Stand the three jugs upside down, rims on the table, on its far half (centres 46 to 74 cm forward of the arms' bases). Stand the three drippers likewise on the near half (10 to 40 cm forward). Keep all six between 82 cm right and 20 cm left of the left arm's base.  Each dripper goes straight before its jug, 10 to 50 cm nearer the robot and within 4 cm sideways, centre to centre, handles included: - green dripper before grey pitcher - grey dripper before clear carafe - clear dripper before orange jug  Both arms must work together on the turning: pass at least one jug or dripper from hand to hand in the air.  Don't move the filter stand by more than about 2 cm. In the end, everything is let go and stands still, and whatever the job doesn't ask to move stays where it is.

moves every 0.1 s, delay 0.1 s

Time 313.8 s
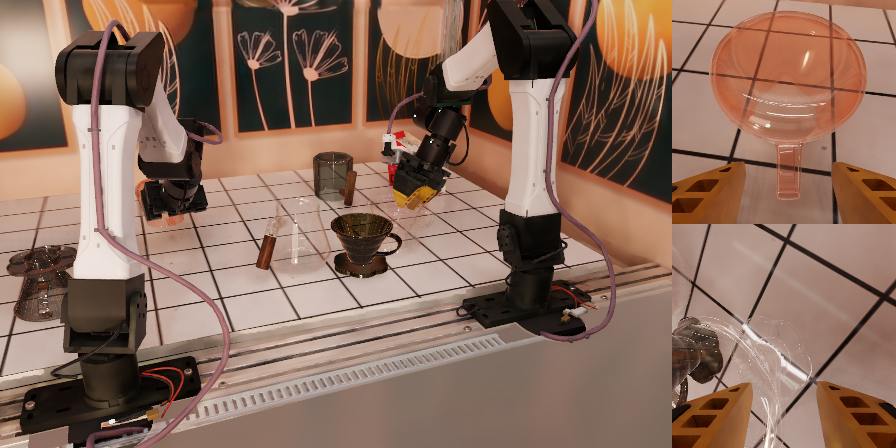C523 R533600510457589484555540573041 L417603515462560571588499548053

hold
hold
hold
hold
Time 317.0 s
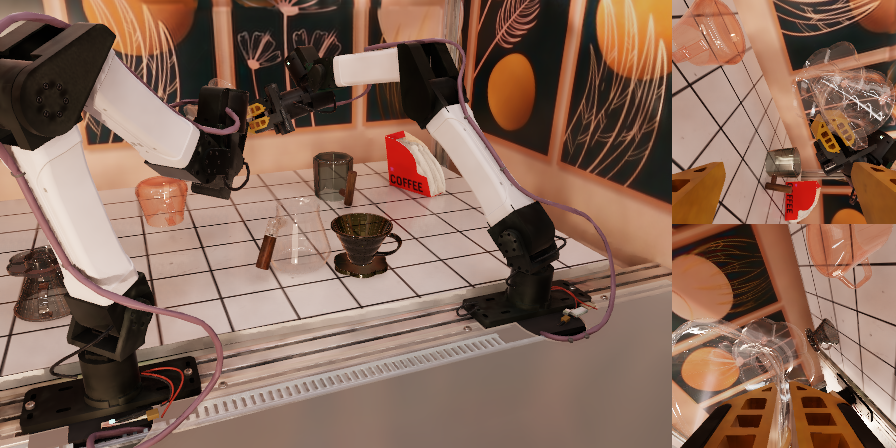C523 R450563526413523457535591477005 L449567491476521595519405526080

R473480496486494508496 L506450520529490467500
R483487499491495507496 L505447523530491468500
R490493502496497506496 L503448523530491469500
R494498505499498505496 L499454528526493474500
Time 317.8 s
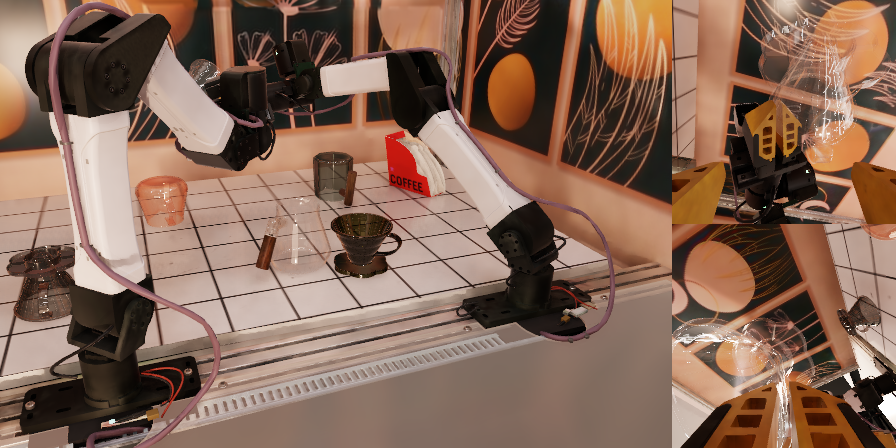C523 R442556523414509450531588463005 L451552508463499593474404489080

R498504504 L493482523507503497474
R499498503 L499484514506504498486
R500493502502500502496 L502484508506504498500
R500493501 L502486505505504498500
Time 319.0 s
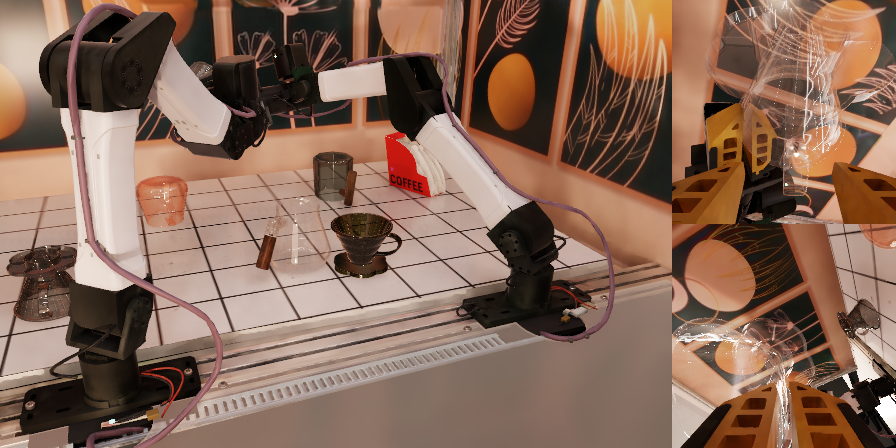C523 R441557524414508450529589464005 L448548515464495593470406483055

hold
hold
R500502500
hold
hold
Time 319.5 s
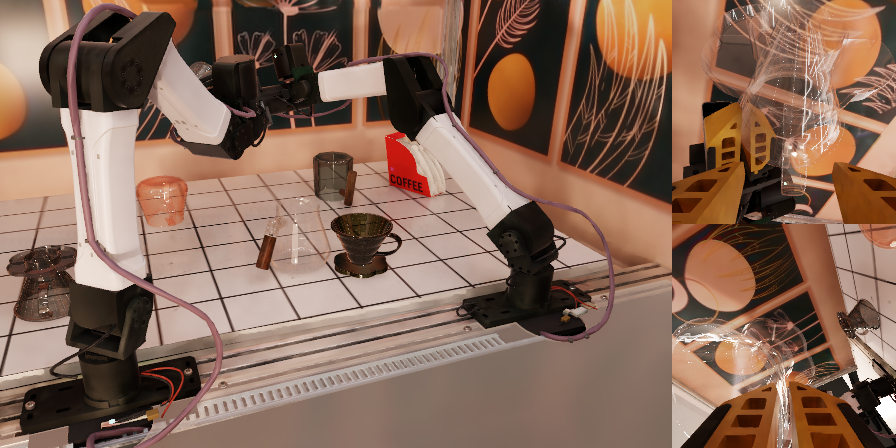C523 R441557524414508450529589464005 L448547515465494593470406483055

hold
L500500499500500500460
L500500499500500499460
L500500499500500499465
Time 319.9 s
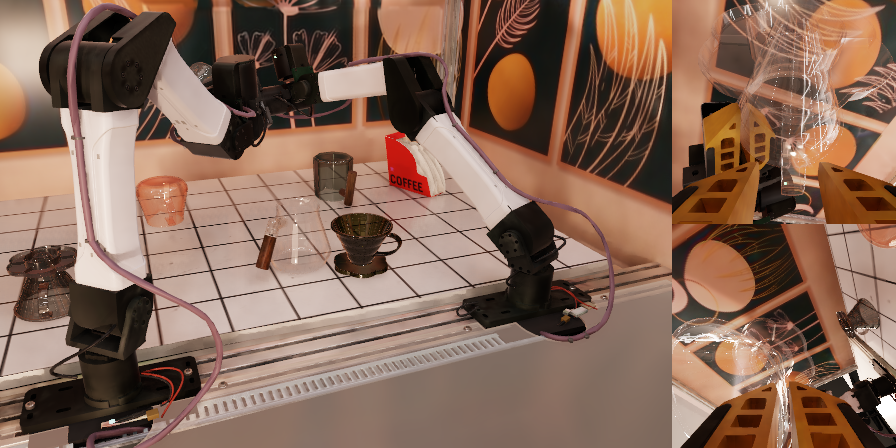C523 R441557524414508450530588464005 L448547515465494593470406483026

L500500499500500500484
L500501499500500499488
L500501499500500499488
L500501499500500499488
R500500500501500500538
R500500500501500500538
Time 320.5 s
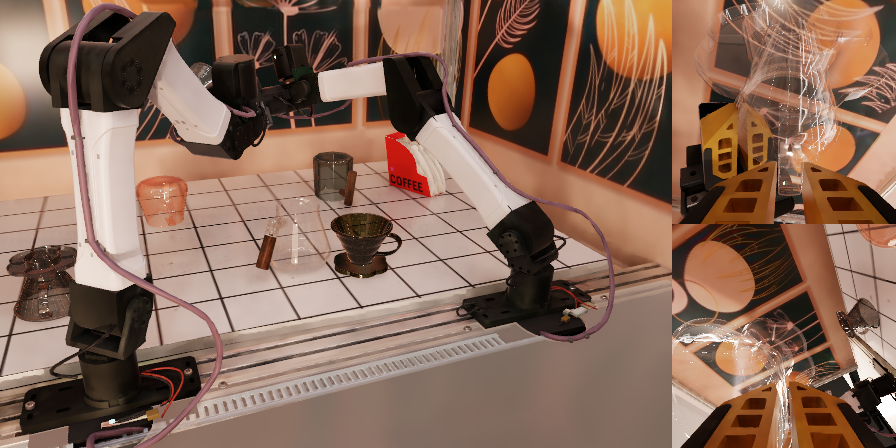C523 R441557524414508450530588464011 L448547515465494593470406482013

R500500501501500500525
hold
hold
hold
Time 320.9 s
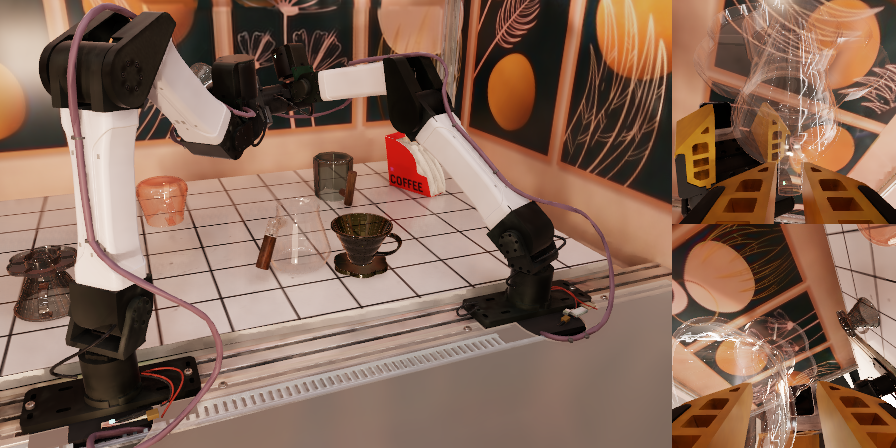C523 R441557524414509450530588464041 L448547515465494593469406482013

R505503504 L493502495
R511503507 L486502491499500501490
R521500511 L486505483494500507490
R530498517 L488502477491501511490
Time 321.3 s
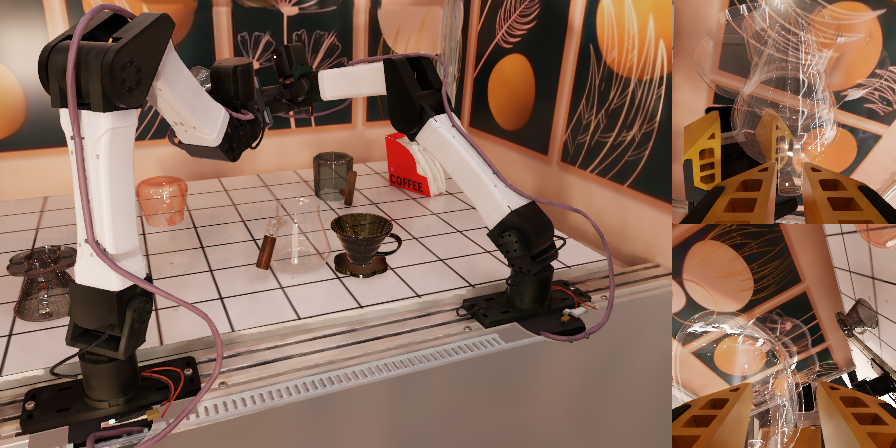C523 R442557524414509449530588465041 L446549514464495593470406484013

R535497514507504500500 L495503471485504518490
R534494507513507499500 L498508468481505524490
R532494494520508498500 L500519465476506528490
R531486486527509497500 L502528465472507531490
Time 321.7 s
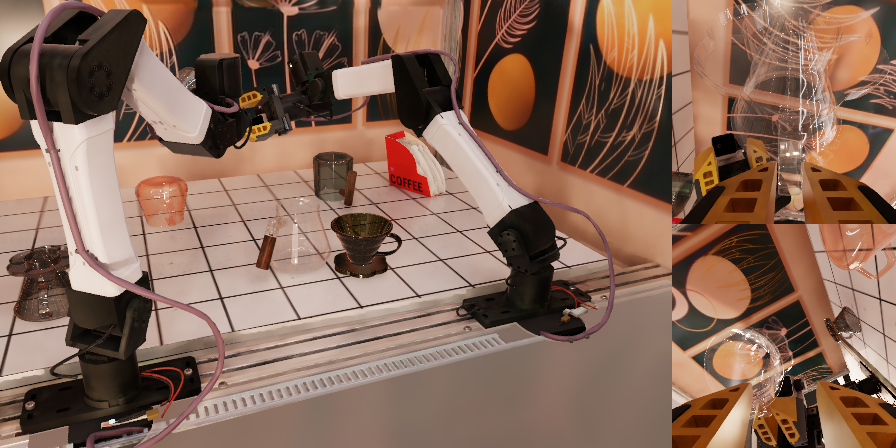C523 R451563530412514454532588466041 L443548505466501594483402495013

R533483482532507496500 L503535464470507532490
R535487482534506494500 L505538463470508532490
R539498480533504492500 L505542462469508533490
R543509478531503489500 L502544461469507533490
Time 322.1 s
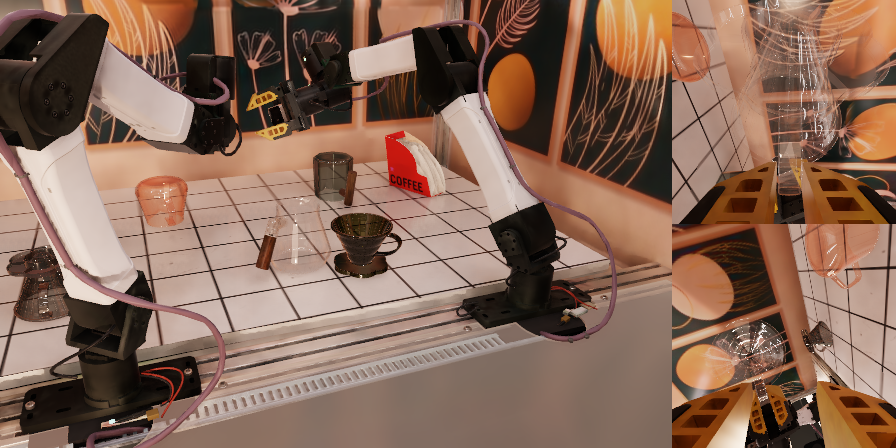C523 R459562526411526463534593484041 L442553496468513594505401516013

R547514476530500487500 L501545460469507533490
R550514476531498486500 L498546459470506533490
R553514475531495485500 L494547457470505534490
R556515472529493485500 L491547456471504535490
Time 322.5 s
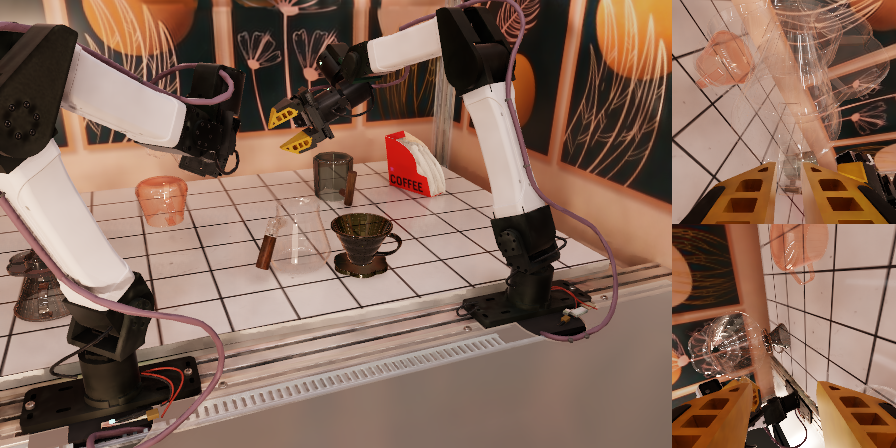C523 R472569517416548473546588512041 L445565484472532591536416541013

R558517470528491484500 L490548455471504535490
R560520468526489483500 L489549455471503535490
R560521466524487483500 L487550455472503535490
R560521466522486483500 L485551454472503536490
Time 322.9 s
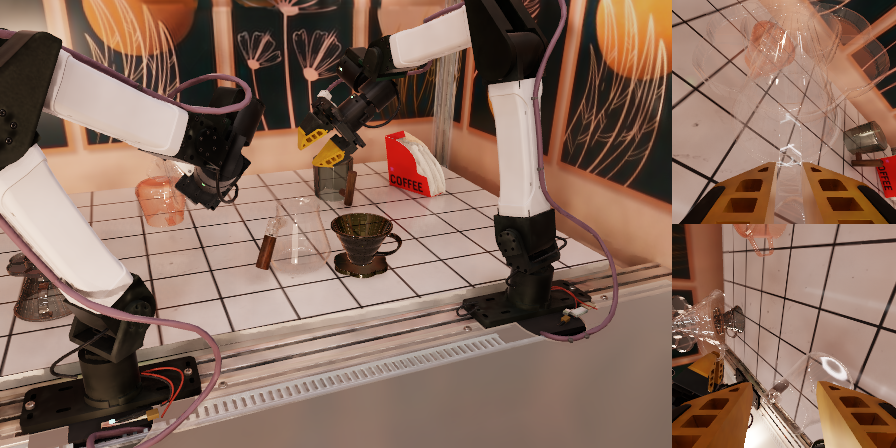C523 R486574508426563478555576534041 L447576474469545584557438554013

R558521467519485484500 L482551455473502537490
R556519468517485484500 L480549456474502537490
R551517470515486486500 L477545461479501534490
R548516471513486487500 L475541466484501531490
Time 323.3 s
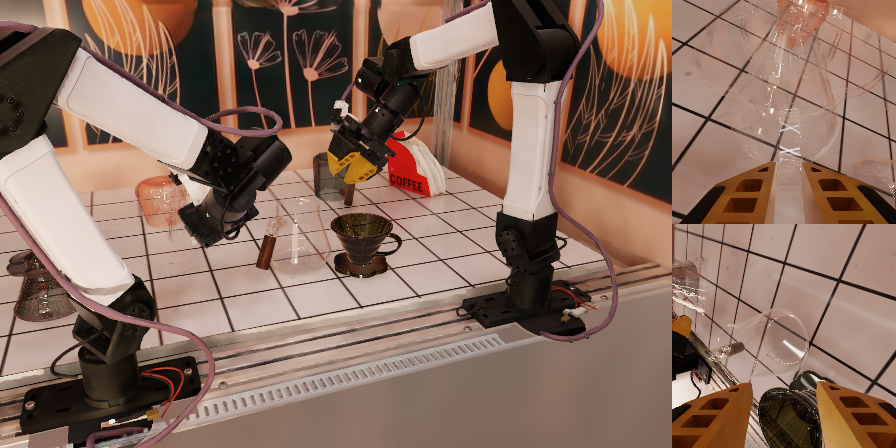C523 R501581499439577480558560555041 L448590463462556574575471560013

R543513475510488488500 L477538476491499523490
R539512478509489489500 L480534485496498517490
R535510480507491491500 L484526492500498512490
R534509480506492491500 L489518498503498508490
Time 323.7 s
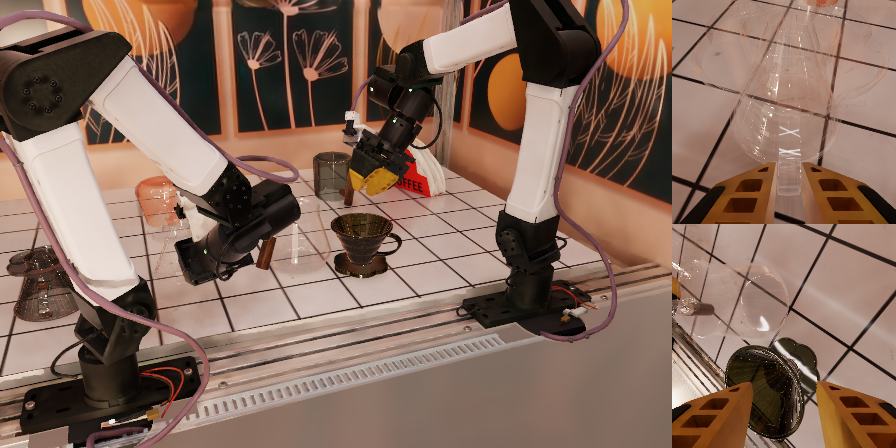C523 R513586492451585482554546570041 L444606454452560565580498561013

R526505485504495494500 L492507500505499506490
R519503489503497495500 L493504498503499505490
R514501492502499497500 L492503496501499505490
R512501493 L492503496500499506490
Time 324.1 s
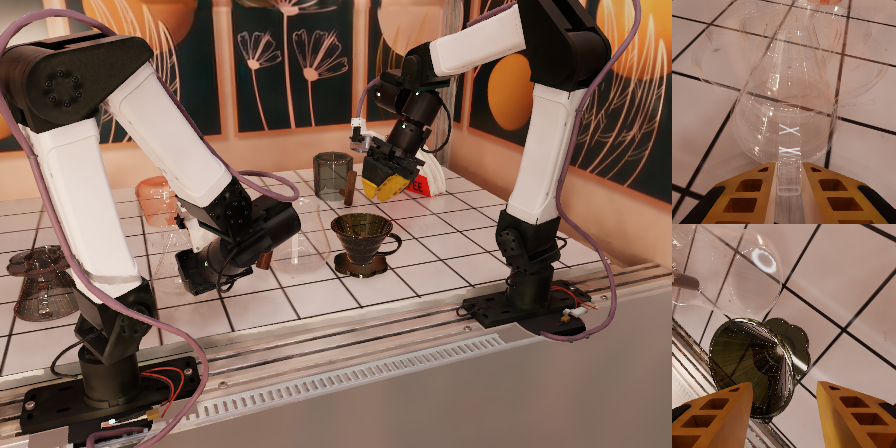C523 R517588489456588482551541575041 L443608455451556567579496561013

R512500492 L492503495499499506490
R511500493 L491503494499499506490
R509499494 L492503494499499506490
R506499497 L492502495499500505490
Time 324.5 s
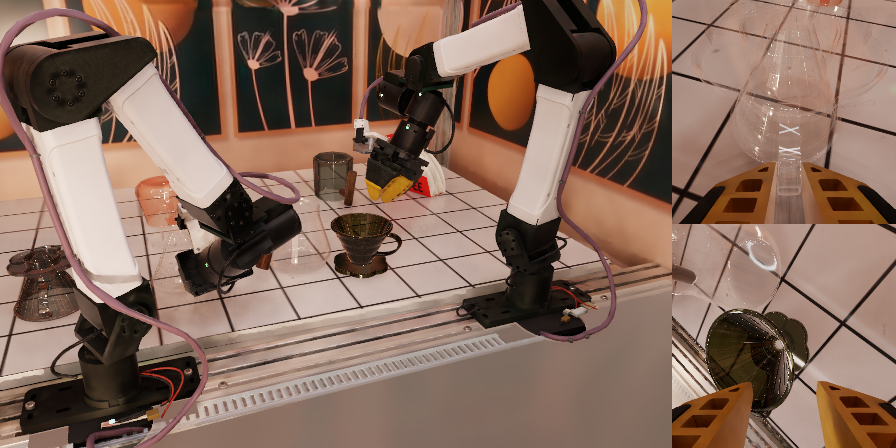C523 R519588488457588483551540576041 L443608455450555567579497561013

R503501498 L494501497499500504490
R501501499 L497500498
hold
hold
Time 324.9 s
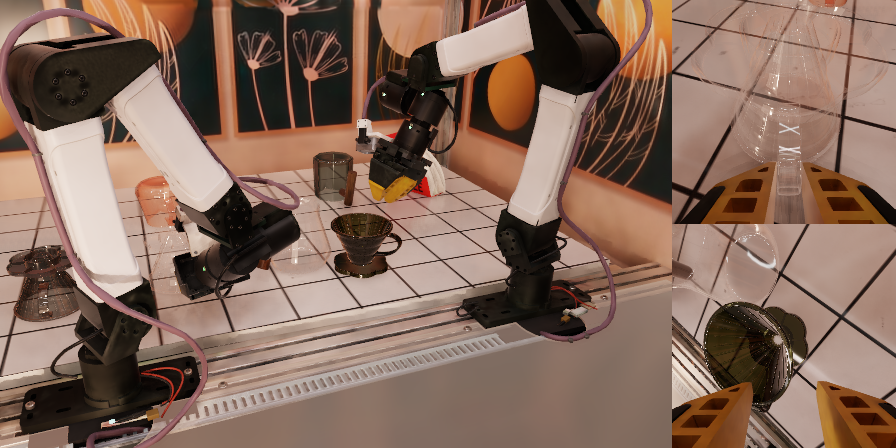C523 R520588487458589483552539576041 L442609454449554567579499562013

hold
R495509499 L499499500500500501540
R491519498500502500500 L499499500500500501540
R487527498 L499499500500500501531
R481529501502503502500
R479524504503503503500
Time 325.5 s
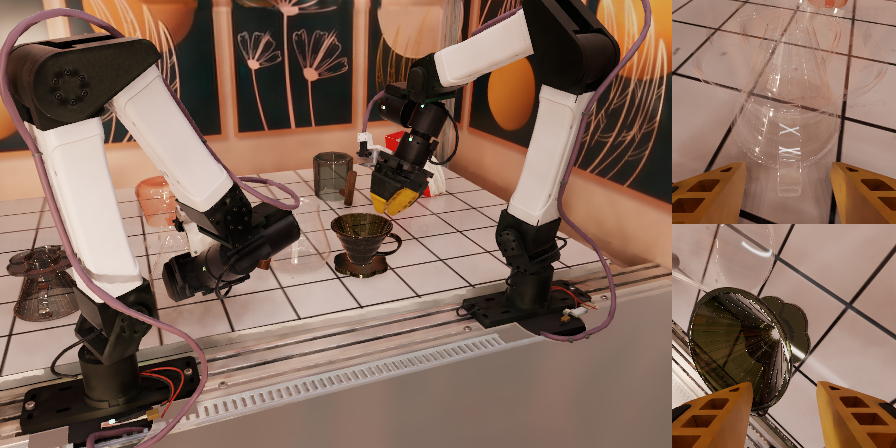C523 R521594484460589481554540574041 L442609454448554567579499562053

R480521506502503503500
R484513508502503502500
R487508508502502502500
R489505506
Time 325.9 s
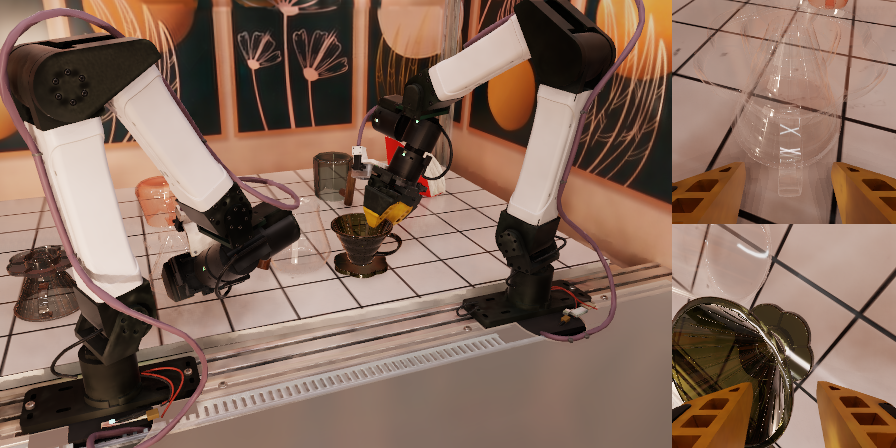C523 R518599484459589482554540574041 L442609454448554567579499562053

R491505504
R492505503
R493505503
R494504503
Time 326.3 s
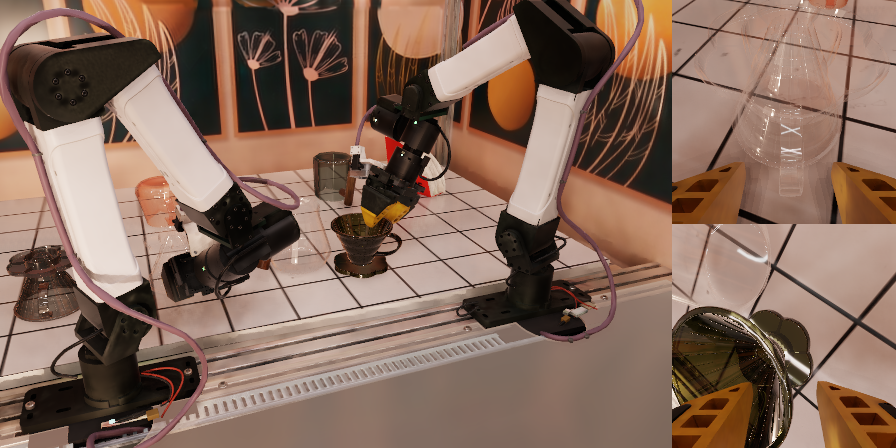C523 R517599484458589483555540574041 L442609454448554567579500562053

R496503502
R498501501
hold
hold
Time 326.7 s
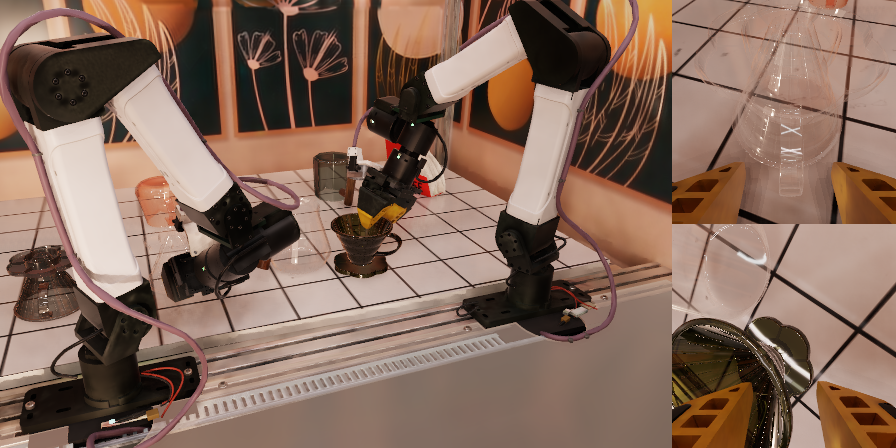C523 R516600485457589484555540574041 L442609454448554567579500562054

hold
hold
R500500500500500500460
R500500500500500500460
R500500500500500500481
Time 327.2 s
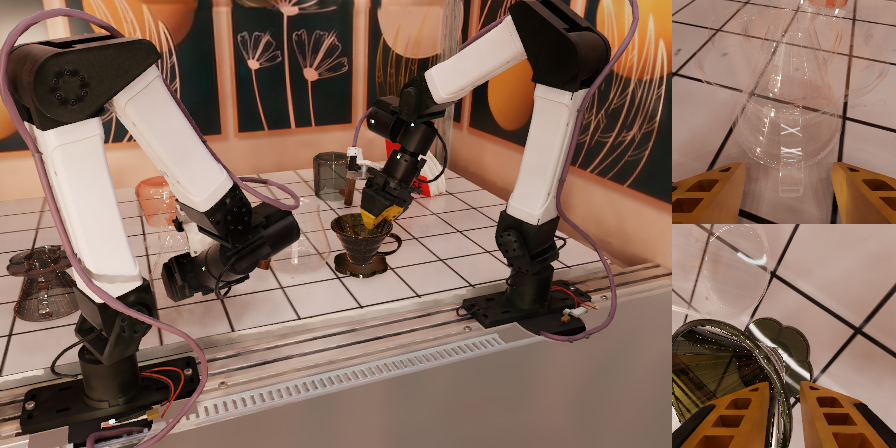C523 R516600485457589484555540574012 L442609454448554567579500562054

hold
R502501500
R502501500
R503493500 L505496494
R505484500 L509492489
R507468495500501501496 L514482483500500496500
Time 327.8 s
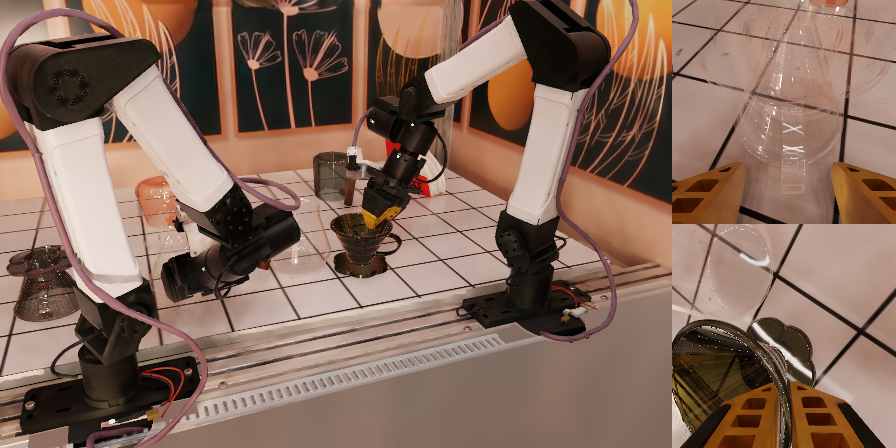C523 R515600485456588483554541573005 L442609453448554566579502561054

R508452491500503504496 L516473481501499493500
R506441474498508515496 L506465485503500484500
R503437459495512524496 L497462489504502477500
R500444447489513530496 L490464494505505473526
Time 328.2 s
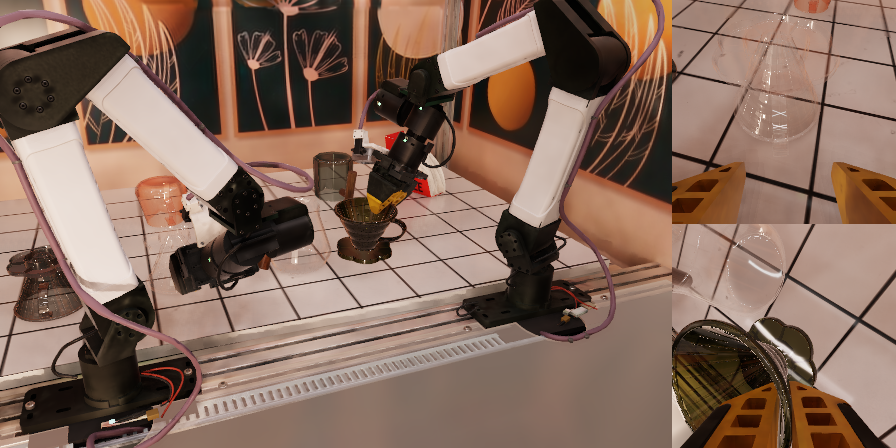C523 R517592483455588486555540573005 L447603449453555569582498557054

R497453443484513532496 L487473496505510475527
R489457452481512533496 L493481499505514478514
R482454464483512536496 L503482503507517478500
R475446481485513539496 L515476510510520476500
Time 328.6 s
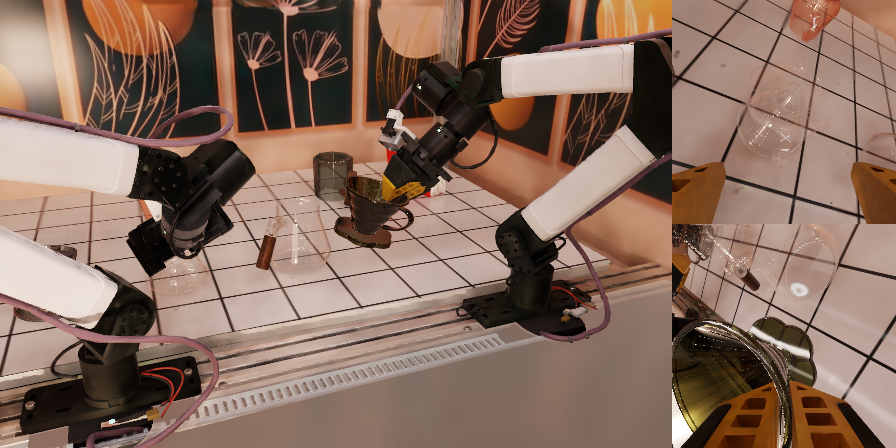C523 R520579466429570489552562559005 L440589447473557578577464553080

R471441490487512541496 L522469514513522474500
R467435503488512542496 L529461517516523473500
R465431511489512543496 L534453518520525473500
R462423523491512544496 L539445520523526472500
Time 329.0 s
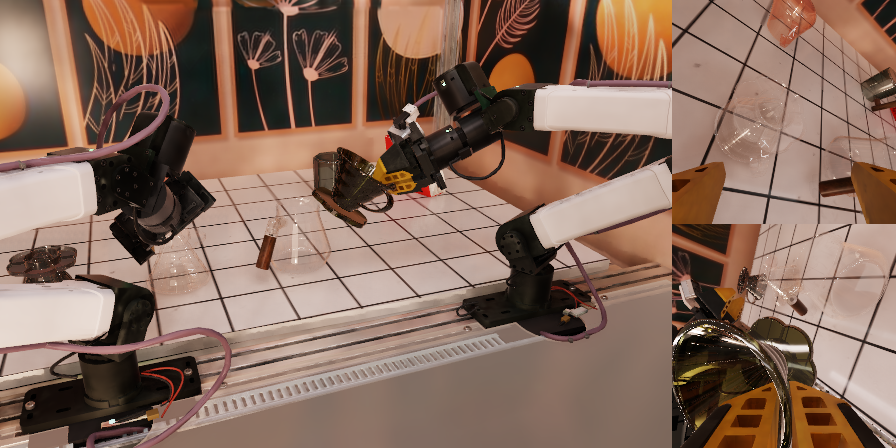C523 R513571463410544495538583541005 L439582449492553584571444542080

R462417530493513544496 L540437520527526472500
R461410543495515545496 L543431520529526472500
R462407550496516545496 L545426520531526471500
R467410553498515545496 L547423520531525470500
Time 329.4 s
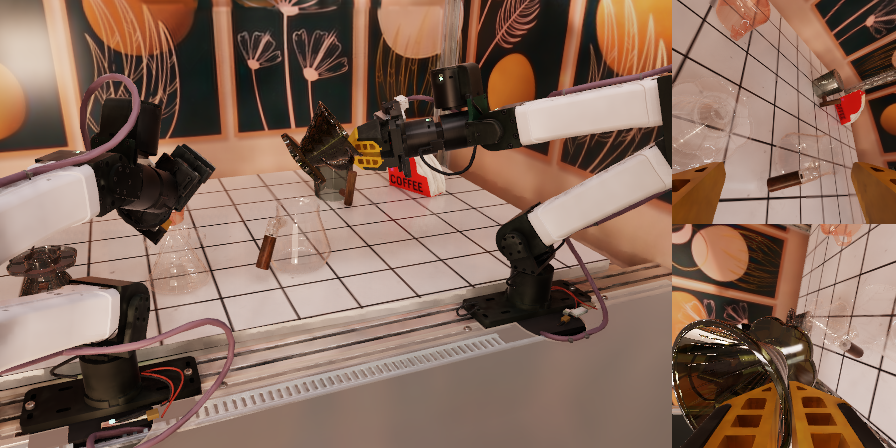C523 R503561470402520502519595525005 L443575454511542590562426527080

R473409550501514545496 L546424520529524469500
R481410543504512543496 L548423521528524469500
R488408538507511542496 L547419521529523468500
R495415531509509539496 L550416519530522468500
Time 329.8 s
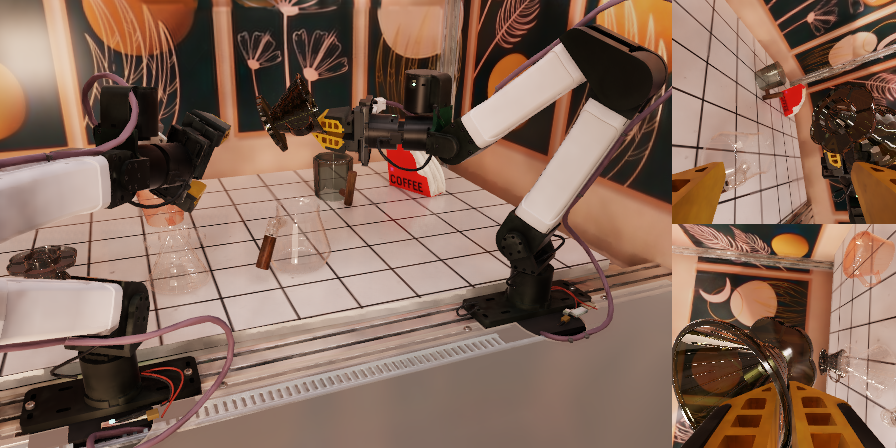C523 R488554488402497518498600509005 L454561463535519592541409503080

R499426526508508535496 L553413514532522467500
R505437516509505528496 L553413508532521468500
R508443508510504522496 L549411504532519468500
R511447502510503518496 L541413506529515473500
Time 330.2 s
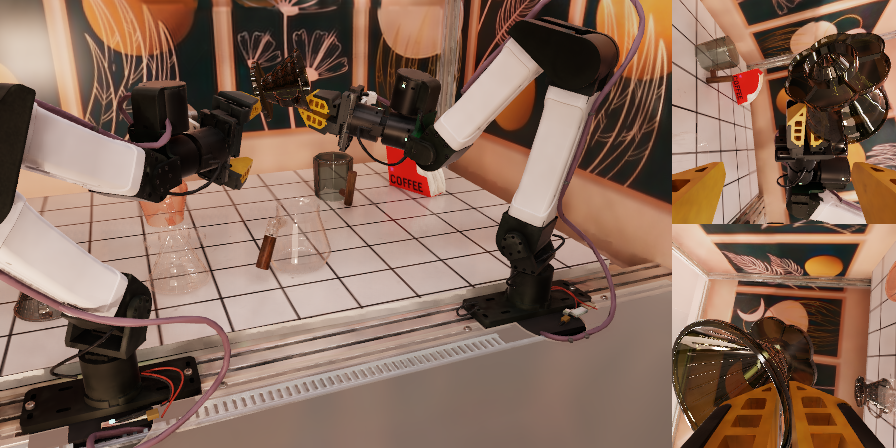C523 R484547495405480524481598508005 L468555472549503587520402491080

R510452502510503515496 L534409508528511476500
R509458502509503513496 L525413509526507481500
R509460502509503513496 L520426508522505486500
R509464501508502511496 L515441505518504489474
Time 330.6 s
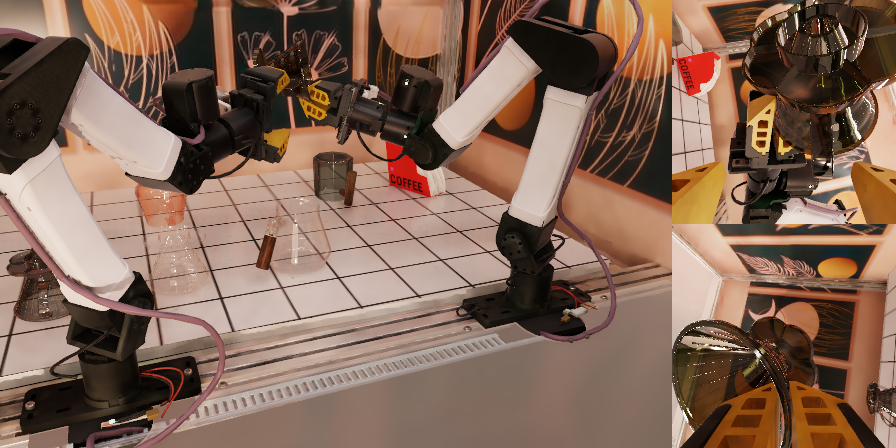C523 R484543495406474524476596510005 L481545479556486581503402481080

R508474500506502508496 L513450503516504491474
R505485499504501505496 L509457498514504492486
R503488496503500504496 L507465495512504494500
R502491496502499502496 L505469492511505495500
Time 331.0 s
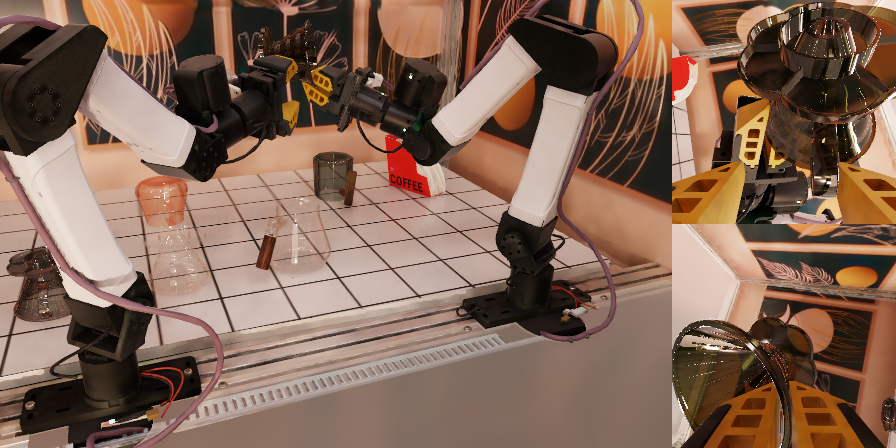C523 R486536497410465525468594516005 L484537483555478580499403474055

R501494496 L505471492510505495500
R501495496 L504472493510504495500
R500496497 L504472493510504495500
R500498498 L504475493509504495500
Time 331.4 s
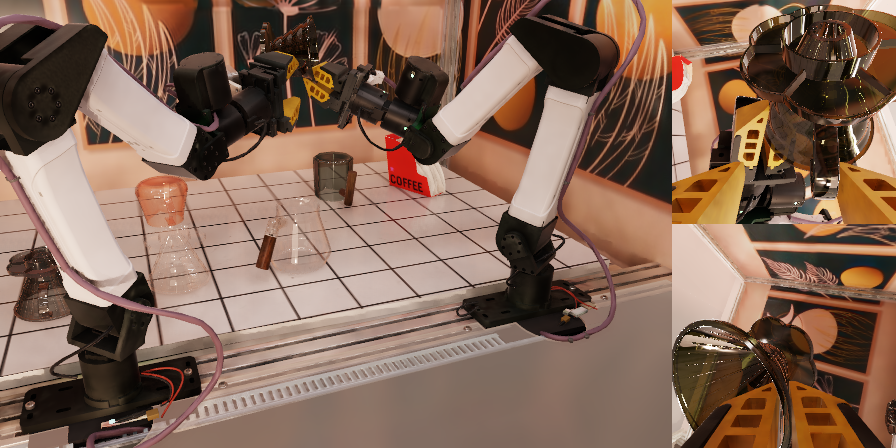C523 R486535497410464525467593517005 L484536483555476580498404473055

R499503499 L503479493507504496500
R498507500 L502483493506503497500
R497508500 L502487494505503498500
R497508500 L501491495504502499500
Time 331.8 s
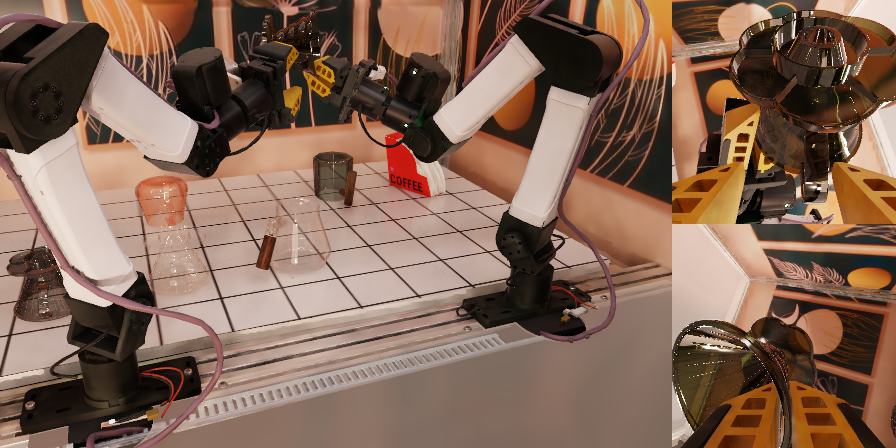C523 R487532496411461524465592518005 L485532483556471578495405468054

R498508501 L501495497
R498508501 L500498499
R498508501
R498508501
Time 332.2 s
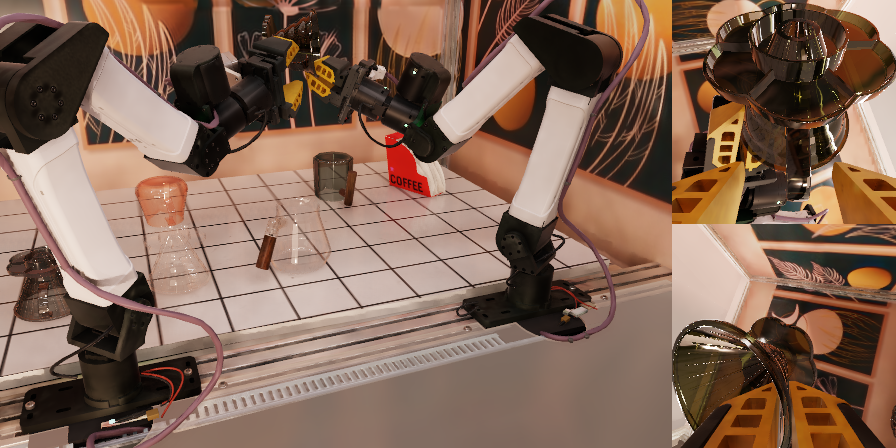C523 R487532496411461524465592518005 L485529482557467576493407465054

R498507502
R498508501
R498507501
R499506501
R499505501
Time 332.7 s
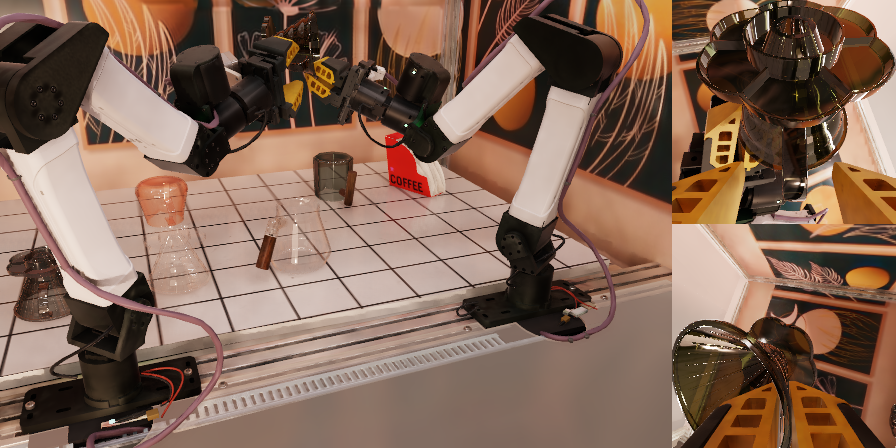C523 R487533496411462524465592518005 L485529482557467575493407465054

R499505501
R499504500
R499503500
R499503500
R500504501
R500503501 L500501500499500500460
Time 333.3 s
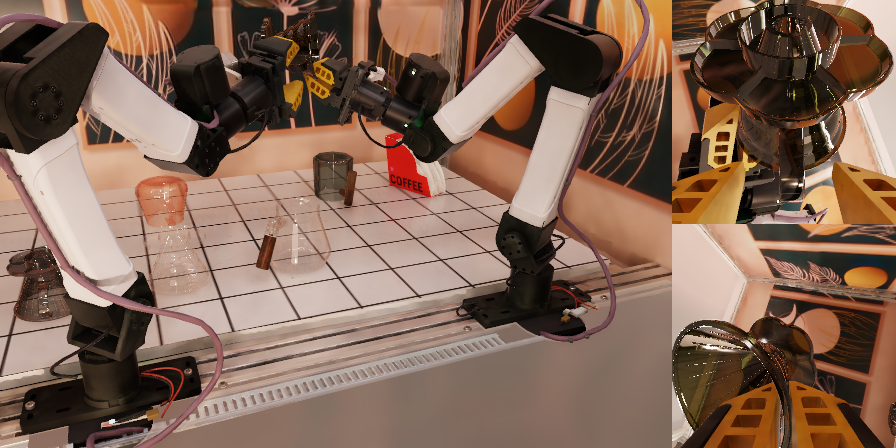C523 R487533496410463524466592517005 L485529482557467575493407465054

R500502501 L500501500499500500460
L500501500499500500465
L500500500500499500484
L500499500501499501488
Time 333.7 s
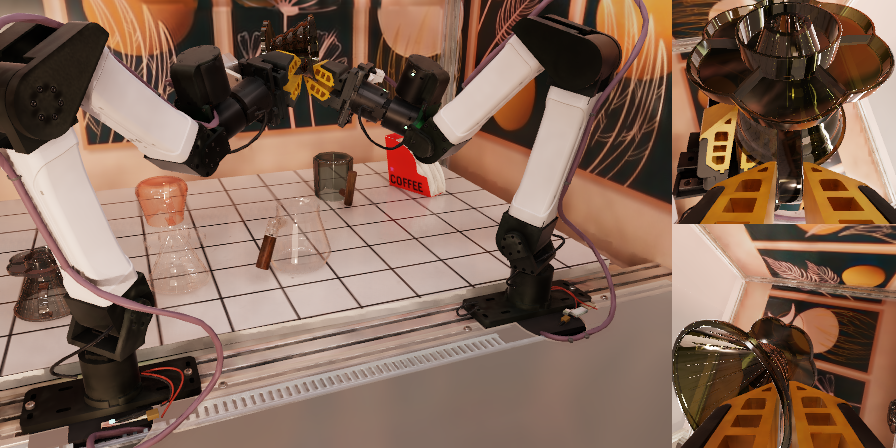C523 R487534496410463524466593516005 L485530482557468576492406467013

L499499500502499502488
L499499500502499502488
R500500500501500500538
R500500500501500500538
R500499500501500501525
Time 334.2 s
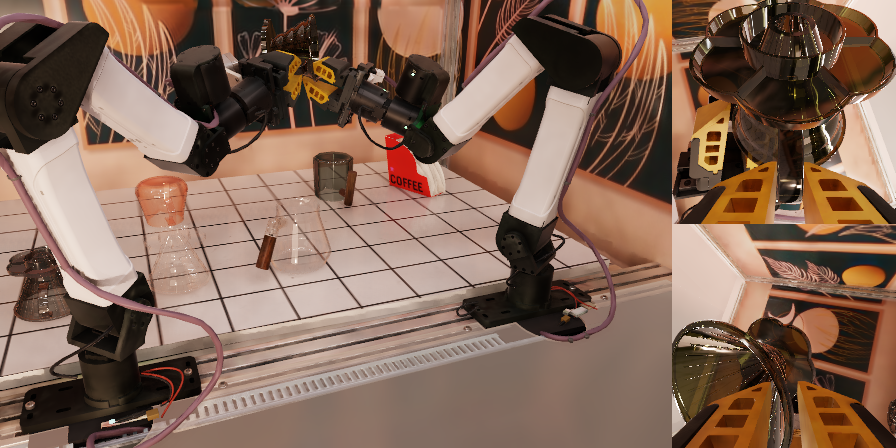C523 R487534496410463524466593516016 L485530482557468576492406466013

hold
hold
R501497499
R509501497
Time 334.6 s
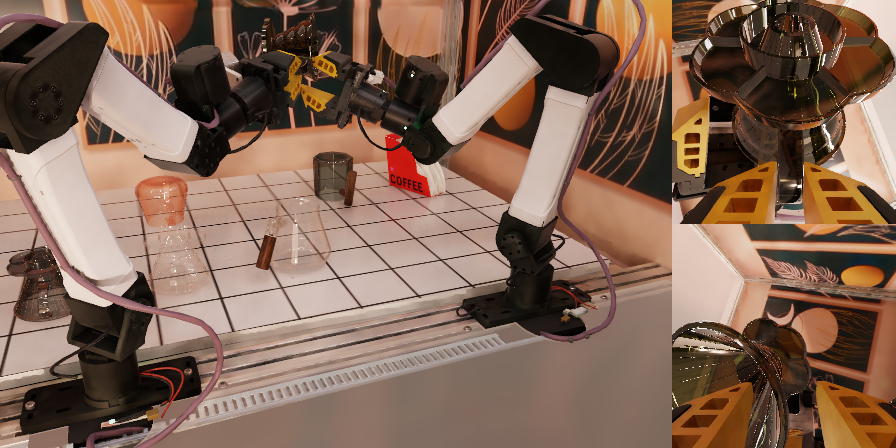C523 R486534497410463524467593516041 L485530482557468576495407465013

R517506495
R528513499502503497500 L493497501
R536510503504505495500 L487495503499500500490
R537503517510510489500 L495506502500500508490
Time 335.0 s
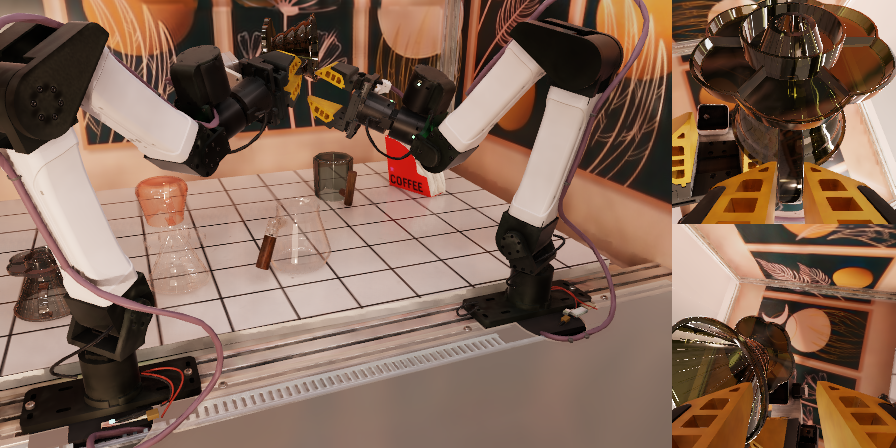C523 R489539497409466525469594516041 L485530482557468576494407465013

R531505529513513482500 L506516500501500515490
R526514538513515474500 L522530494503501525490
R523518540512515469500 L531542492504502532490
R523515536512514467500 L538552490504502537490
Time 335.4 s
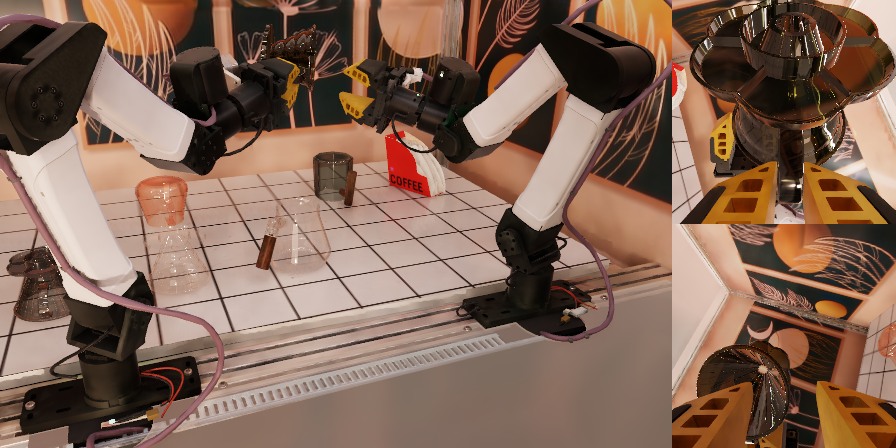C523 R502540505411472535483594530041 L484533483558474577504406465013

R523514531513512466500 L538559492504501540490
R523517525512510464500 L536566495503500541490
R523520520511509463500 L534570498503498542490
R524520512510506462500 L532569499504498543490
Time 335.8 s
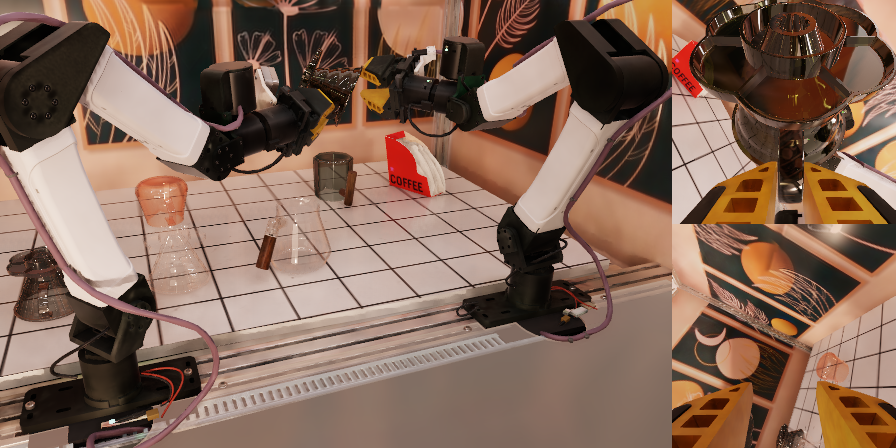C523 R510542518412493548516589543041 L497546478569493572533415460013

R525519506510505462500 L532564499505498543490
R525517499510503461500 L530561499506497542490
R526517494509501460500 L528562499506497542490
R525516487508500460500 L526564499506497542490
